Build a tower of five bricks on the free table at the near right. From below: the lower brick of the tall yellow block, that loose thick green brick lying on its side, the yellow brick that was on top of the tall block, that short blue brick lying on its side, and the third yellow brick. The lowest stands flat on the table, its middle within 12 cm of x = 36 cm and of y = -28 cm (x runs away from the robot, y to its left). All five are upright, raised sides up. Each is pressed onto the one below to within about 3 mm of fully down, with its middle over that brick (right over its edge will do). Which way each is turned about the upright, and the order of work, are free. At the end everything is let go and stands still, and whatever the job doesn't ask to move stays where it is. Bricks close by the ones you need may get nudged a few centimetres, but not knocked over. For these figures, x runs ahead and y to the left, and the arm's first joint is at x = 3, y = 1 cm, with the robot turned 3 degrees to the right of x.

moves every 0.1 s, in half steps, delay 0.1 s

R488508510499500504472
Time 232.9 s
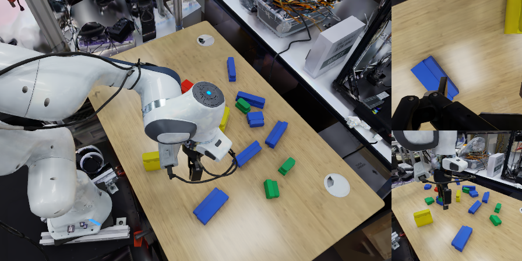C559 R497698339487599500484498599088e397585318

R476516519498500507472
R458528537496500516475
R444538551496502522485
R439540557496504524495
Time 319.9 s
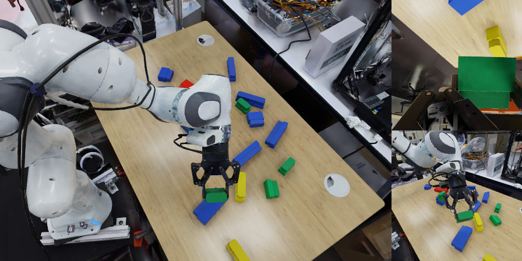C559 R518700310498570429600502499064e424587328

R567530421471548502490
R569530420471546502490
R568532425470546504490
R565532428471548506490
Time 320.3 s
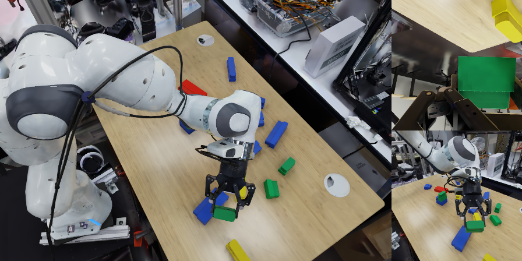C559 R523701297478560423597502474064e442593330

R563534435471548508490
R559536442474550509490
R554536449474550511490e644620501
R554536454474550511490e639632498
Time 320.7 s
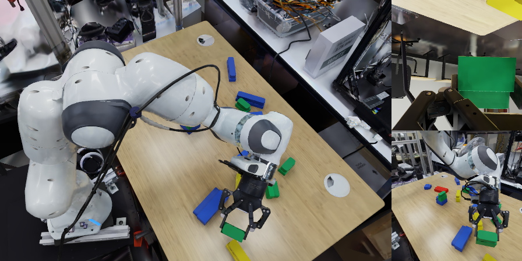C559 R528703286456547424587502451064e460604330

R551538461477550513490
R550540465479550512490
R548540470479550514490
R546540472479548514490
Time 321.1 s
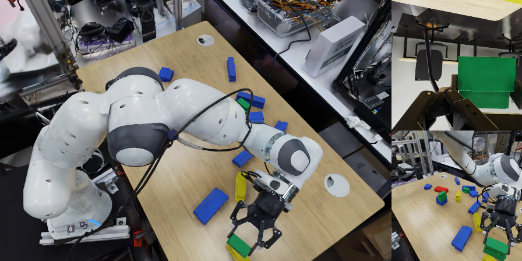C559 R531705278435535433572502431064e475621328

R544546479483540513490
R542554486487532512490
R538560496492520508490
R532560503497510503490
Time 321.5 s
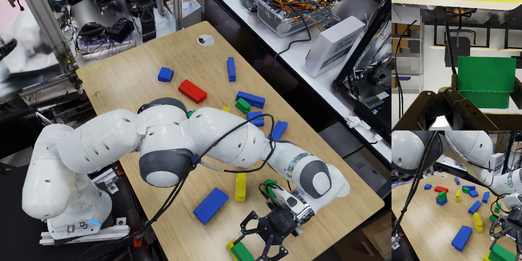C559 R533709274420525445557501418064e485639326

R527550509
R524540510
R519530509
R516528506
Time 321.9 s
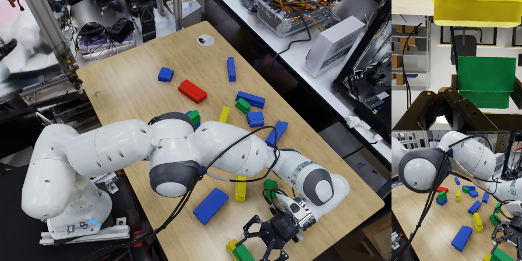C559 R535715275419524446555501417064e488649325

R514530504
R511526503
R511528503
R511528503
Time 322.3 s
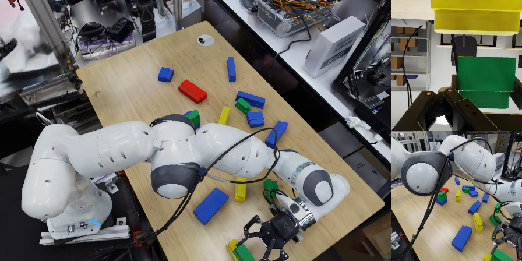C559 R535717275419524447555502417064e489651325

R511526503
R511522503
R511518503
R511514503
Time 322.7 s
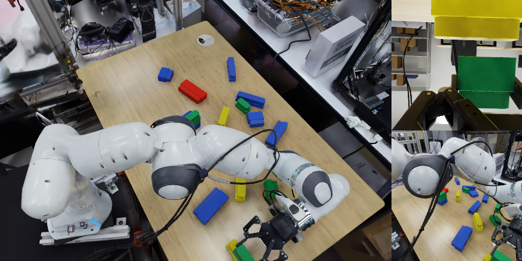C559 R535718275419524447555502417064e489653325

R511514503
R509512502
R507510502
R506506500
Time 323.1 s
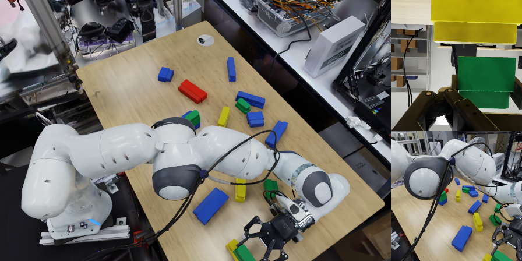C559 R536720275419525447555501417064e489654325

R504502501
R504498501
R502498501
hold
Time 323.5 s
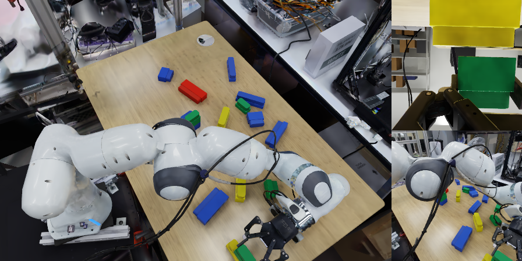C559 R537720275420525446556500417064e489655325

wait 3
R499506498
R499512498
R499516498
R501520498
R501522498
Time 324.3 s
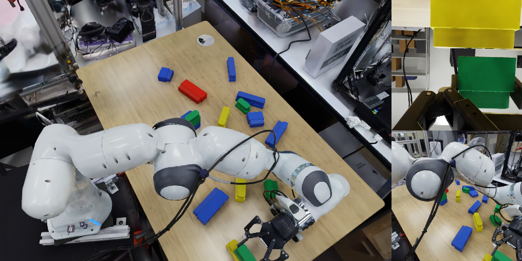C559 R537721275420524446556501417064e489656325

R501522498
R503522497
R503522497
R503522497
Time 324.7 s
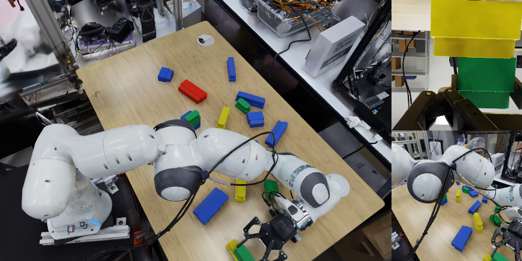C559 R537724275420524446556501417064e490658325

R503524497
R501520498
R501522498
R501522498
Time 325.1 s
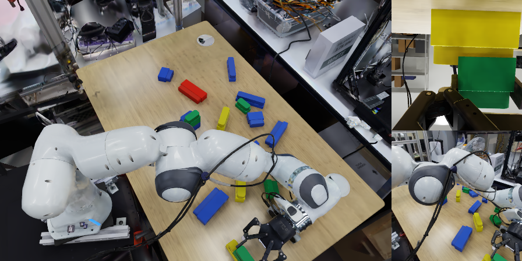C559 R537726275420524445557502418064e490660325

R501524498
R501524498
R500524500
R500522500
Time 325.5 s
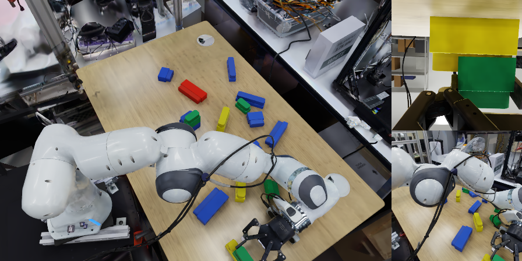C559 R537728275420524445557502418064e490661325

R500518500
R500516500
R500516500
R500516500
R500516500
R500516500
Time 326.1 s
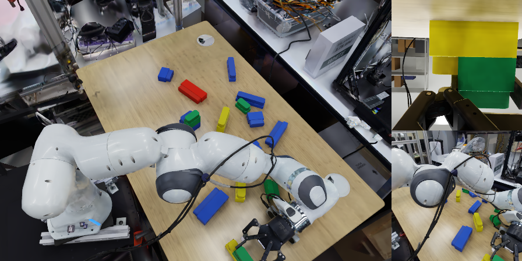C559 R537728275420524445557501418064e490662325

R500516500
R500516500
R500516500
R500516500
R500516500
R499516498
R499510498501502498521
R499504498501502498521
R499504498501502498521
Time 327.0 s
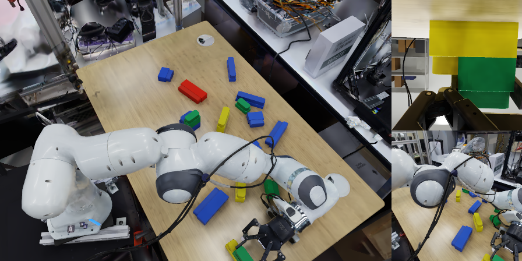C559 R537729275420524445556501417071e490662325

R498498499499502498513
R499478498499502498505
R500462500
R499428502
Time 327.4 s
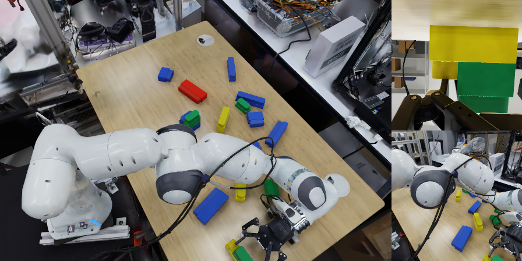C559 R537730275420525446556501417085e490661325

R497394503
R497384526503496495500
R492384546506490492500
R489414574512482490500
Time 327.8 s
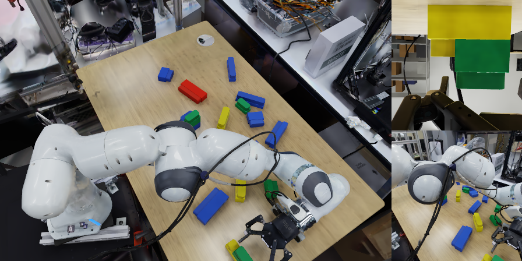C559 R539720277421529446556500417085e489654326

R487446593515476486500
R479472597515476486500
R474486599514476484475
R471490595516476483475
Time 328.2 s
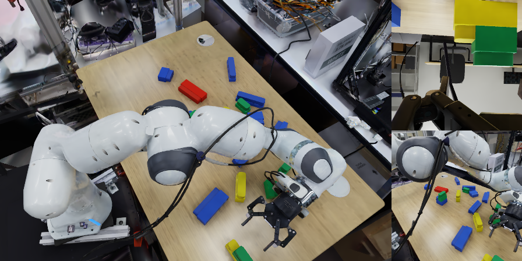C559 R542717291430540440565501424082e485640331

R471492589516476483479e437378536
R471490589520476482489e433380533
R472488591519474480500
R470486577518476482500
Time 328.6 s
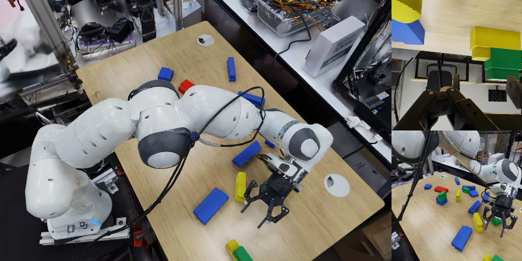C559 R544720305443553438574502433060e480629336

R470486577520474482500
R470490579526472480500
R469488559521478486500
R466486557523476485500
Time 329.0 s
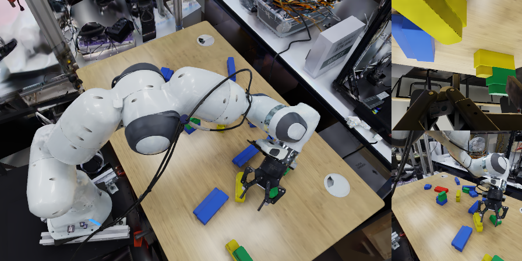C559 R545721318456565438582501443060e473619338

R467488559524472483500
R468492565531468483500
R466490566535464484500
R464488558537462485500
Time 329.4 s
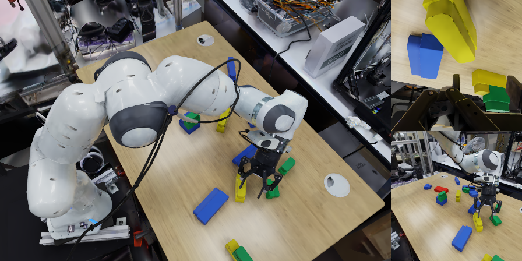C559 R546723327469576443588500452060e468612338

R463486546538462487500
R461484525527470492500
R459484518526472495500
R461486517526472495500
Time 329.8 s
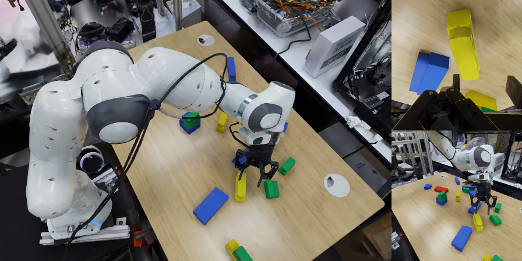C559 R547723335484587454594499466060e459604335

R464490519524472495500
R464488512518478497500
R463488510516478500500
R464488514518476499500
